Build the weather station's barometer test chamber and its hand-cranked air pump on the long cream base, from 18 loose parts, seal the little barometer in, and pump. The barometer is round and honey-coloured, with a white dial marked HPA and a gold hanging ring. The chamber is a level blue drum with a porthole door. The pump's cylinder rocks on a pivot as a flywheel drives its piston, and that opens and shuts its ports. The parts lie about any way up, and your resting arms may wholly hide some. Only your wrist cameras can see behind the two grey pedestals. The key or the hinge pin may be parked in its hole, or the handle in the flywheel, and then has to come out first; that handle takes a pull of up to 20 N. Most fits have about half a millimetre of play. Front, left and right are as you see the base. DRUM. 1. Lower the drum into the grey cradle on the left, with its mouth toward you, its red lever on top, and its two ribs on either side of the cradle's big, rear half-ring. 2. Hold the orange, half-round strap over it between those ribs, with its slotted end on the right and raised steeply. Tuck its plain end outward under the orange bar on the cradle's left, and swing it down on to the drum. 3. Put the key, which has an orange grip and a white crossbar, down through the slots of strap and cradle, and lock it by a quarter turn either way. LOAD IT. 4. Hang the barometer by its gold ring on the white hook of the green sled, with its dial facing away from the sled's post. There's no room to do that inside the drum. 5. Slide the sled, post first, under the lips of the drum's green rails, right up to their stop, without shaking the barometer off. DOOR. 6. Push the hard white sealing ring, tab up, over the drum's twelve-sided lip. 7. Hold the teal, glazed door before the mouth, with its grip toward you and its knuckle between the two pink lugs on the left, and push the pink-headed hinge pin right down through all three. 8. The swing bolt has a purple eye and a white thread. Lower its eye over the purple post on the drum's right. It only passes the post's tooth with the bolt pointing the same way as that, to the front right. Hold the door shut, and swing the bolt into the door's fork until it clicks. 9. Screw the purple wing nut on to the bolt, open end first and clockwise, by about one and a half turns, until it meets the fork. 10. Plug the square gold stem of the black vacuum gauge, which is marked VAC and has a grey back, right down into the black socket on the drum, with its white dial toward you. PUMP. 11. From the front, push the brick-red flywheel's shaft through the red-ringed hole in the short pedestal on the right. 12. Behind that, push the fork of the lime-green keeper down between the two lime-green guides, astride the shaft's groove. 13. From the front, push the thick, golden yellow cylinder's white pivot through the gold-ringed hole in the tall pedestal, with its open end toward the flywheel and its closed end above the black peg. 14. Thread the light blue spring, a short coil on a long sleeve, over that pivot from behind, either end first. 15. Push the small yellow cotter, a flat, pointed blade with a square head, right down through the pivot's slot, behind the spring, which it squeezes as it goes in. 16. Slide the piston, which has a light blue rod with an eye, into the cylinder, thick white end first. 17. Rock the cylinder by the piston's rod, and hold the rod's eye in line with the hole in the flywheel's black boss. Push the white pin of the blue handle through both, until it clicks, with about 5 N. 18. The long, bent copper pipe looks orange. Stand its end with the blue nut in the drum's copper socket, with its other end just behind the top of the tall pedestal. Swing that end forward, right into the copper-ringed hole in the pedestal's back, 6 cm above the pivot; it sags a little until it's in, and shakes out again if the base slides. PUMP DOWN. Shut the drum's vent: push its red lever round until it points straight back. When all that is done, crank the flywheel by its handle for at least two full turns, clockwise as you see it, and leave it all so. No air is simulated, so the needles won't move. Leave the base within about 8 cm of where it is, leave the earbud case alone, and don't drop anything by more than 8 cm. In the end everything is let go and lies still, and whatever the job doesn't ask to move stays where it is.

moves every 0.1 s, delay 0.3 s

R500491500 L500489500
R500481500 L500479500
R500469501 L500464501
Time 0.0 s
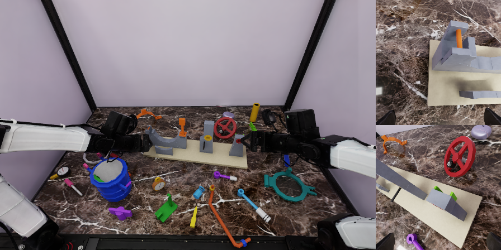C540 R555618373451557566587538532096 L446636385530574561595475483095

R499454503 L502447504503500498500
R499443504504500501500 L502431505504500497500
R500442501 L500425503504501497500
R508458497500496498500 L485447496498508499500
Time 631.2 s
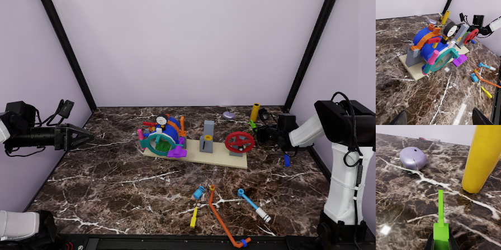C540 R578644424467545583594507534014 L416600363584538539553459426070

R481487492478506523490
R481480493479506523490
R481475492480507523490
R482472492480507523490
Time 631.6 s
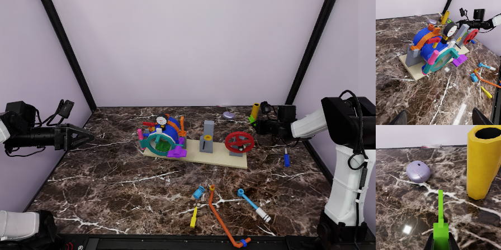C540 R575642424462551577592530526014 L416600363584538539553459426070

R482472489479508523490
R482472488478508522490
R482472486478508521490
R482471485478508521490
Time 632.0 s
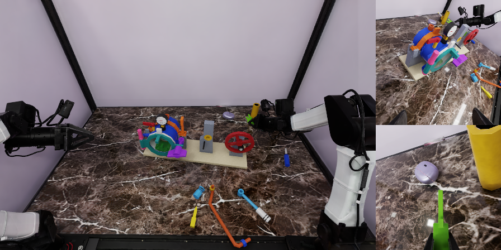C540 R570637424455556570584554510014 L416600363584538539553459426070

R483471483477509520490
R483471481477509520490
R483470480477510520490
R483469478476510519490
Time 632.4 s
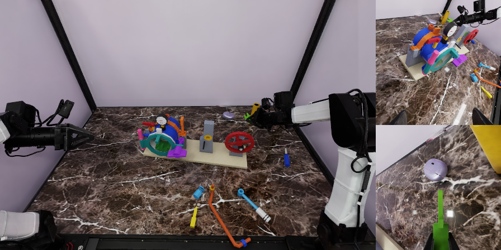C540 R566633422451559564574567495014 L416600363584538539553459426070

R483468477476510519490
R484467477476510518490
R484467475476510518490
R485468473475510517490
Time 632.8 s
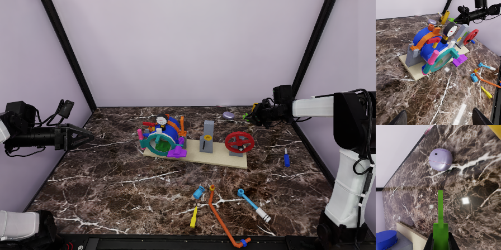C540 R563628419446563556560575474014 L416600363584538539553459426070

R485468472475510517490
R485468470474510516490
R485469469474511516490
R486469468474511515490
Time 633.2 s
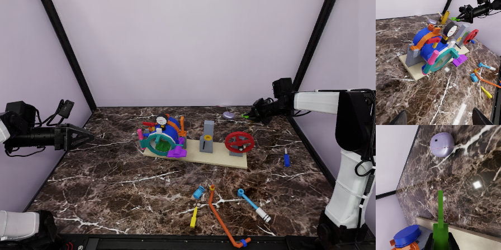C540 R559621415441565548543576451014 L416600363584538539553459426070

R486470466473511515490
R487470466473511514490
R487471465473511514490
R487473464472511513490
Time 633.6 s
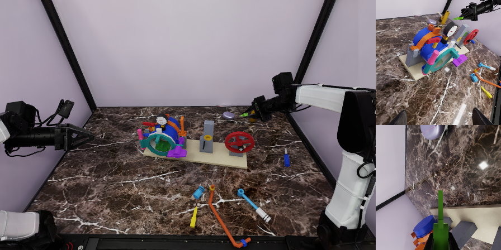C540 R556616410437566541529569434014 L416600363584538539553459426070

R487475464472511513490
R488476464472512512490
R488478464472512512490
R489480463471512511490
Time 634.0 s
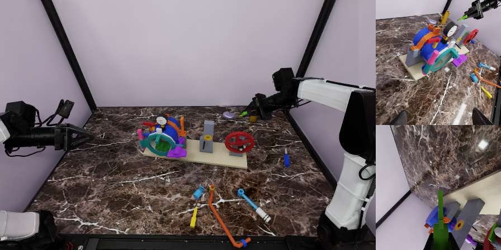C540 R553611404433567532512552416014 L416600363584538539553459426070

R488481464472512511490
R488483465471512511490
R491485470478509508490
R492486471479508508490
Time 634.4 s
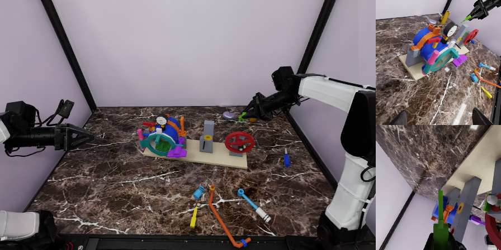C540 R550609398430567525497532405014 L416600363584538539553459426070

R493487472480507507490
R493488473481506506490
R493491474484505505490
R494494476487504504490
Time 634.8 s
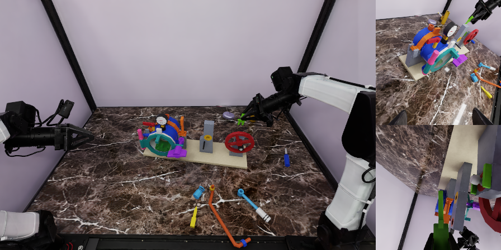C540 R549608394428566521488518402014 L416600363584538539553459426070

R494496478488503504490
R495500477488503504490
R495502479489502503490
R496500480491501502490
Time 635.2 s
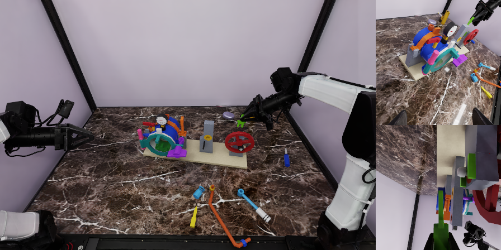C540 R547608392427566518483509402014 L416600363584538539553459426070

R496496483494501502490
R496495484495500502490
R497495484495500502490
R497495484495500502490
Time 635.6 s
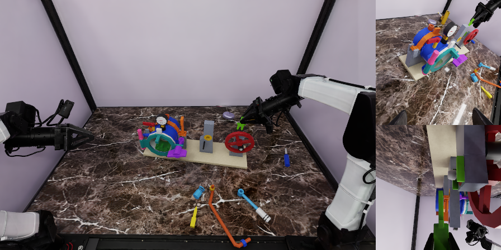C540 R547609391426566516481504402014 L416600363584538539553459426070

R497495485496500502490
R498497488496500501490
R499500492496500500490
R500503497497500500490
